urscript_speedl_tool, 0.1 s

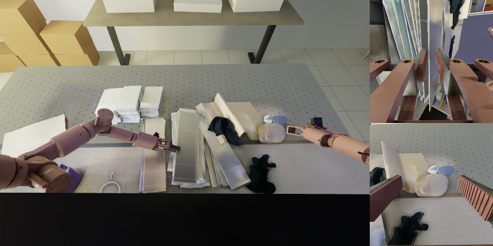R 448 598 382, -2 69 73, 100 3 1, 81. L -38 749 344, 88 48 -4, 48 -88 -2, 15. Base. Head 0 57. Camera 807, 0 84 55, 100 0 0

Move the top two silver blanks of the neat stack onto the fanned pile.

speedl(in_tool([0.000, 0.000, 0.000, 0.00, 0.00, 0.00]), a=5) # right
rq_move(1) # right
speedl(in_tool([0.004, 0.000, 0.013, 0.00, 0.00, 0.00]), a=5) # left
rq_move(194) # left
set_base([0.000, 0.000, 0.00])
set_head([0.00, 0.00])
